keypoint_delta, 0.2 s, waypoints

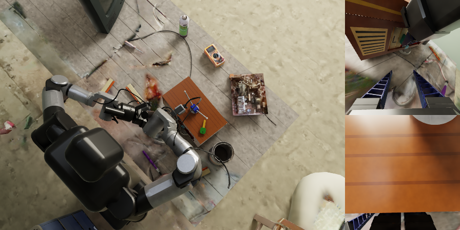R 9 1373 284, 34 90 27, 61 0 -79, 8. L -87 1390 277, 87 48 -15, 7 -40 -91, 61. Camera 1451, -1 97 22, 100 1 0

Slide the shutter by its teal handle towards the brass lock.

R520500475507500494497500506 L500500499500502506500498498
